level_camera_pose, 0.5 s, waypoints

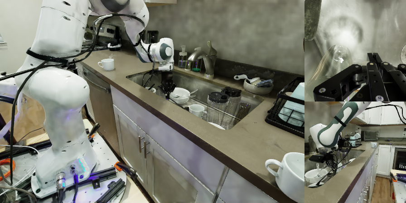R 95 441 822, 4 96 -29, 88 11 47, 5. Camera 349, 0 50 87, 100 0 0
R524610455504596471588511547005

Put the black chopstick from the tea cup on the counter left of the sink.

R521597460509596472573512567000
